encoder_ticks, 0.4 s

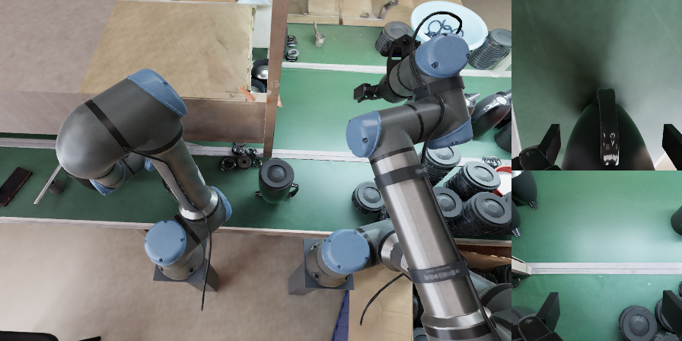R joints -72 -54 -113 -77 81 14, 373 -313 506, 46 -2 -89, 2 -100 3, 88. L joints -43 -104 -141 -9 111 128, 323 542 110, -9 43 -90, -98 -19 1, 88. Camera -183 2 1128, 46 1 -89, 4 -100 1
1227,1431,763,1170,2969,2205,88,1556,862,446,1942,3307,3503,88

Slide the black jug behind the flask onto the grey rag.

1227,1431,763,1170,2969,2205,88,1565,831,446,1976,3305,3512,46
